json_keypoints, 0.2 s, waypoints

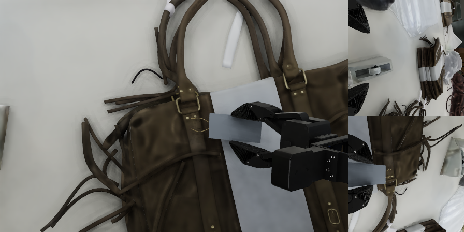R 351 -149 121, 29 67 -68, 95 -11 30, 43. L 270 440 255, 75 -32 -58, -40 -92 -1, 92. Camera 288 -103 906, 12 7 -99, -7 -99 -8
{"right": {"points": [315.4, -229.0, 203.0, 320.8, -145.2, 111.7, 380.7, -152.3, 130.5]}, "left": {"points": [180.0, 478.3, 324.2, 247.4, 388.3, 254.1, 292.5, 491.3, 255.4]}}

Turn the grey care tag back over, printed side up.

{"right": {"points": [314.2, -225.6, 207.0, 322.0, -145.2, 113.2, 379.2, -149.1, 134.6]}}
